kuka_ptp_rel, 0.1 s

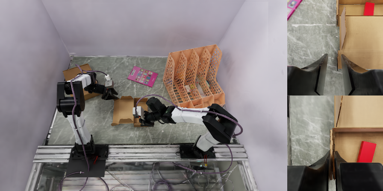R joints 53 90 42 -2 -27 -27, 160 16 44, -2 73 -69, 100 2 -1, 8. L joints 3 113 72 -54 66 96, 342 181 76, 1 -92 -40, -100 -1 -1, 29. Camera -186 43 943, 52 -4 -85, -1 -100 4

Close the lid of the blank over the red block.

R: GRIP(0.0)
L: PTP_REL {A1 0.05, A2 0.10, A3 -0.09, A4 -0.18, A5 0.09, A6 0.16}
L: GRIP(30.0)
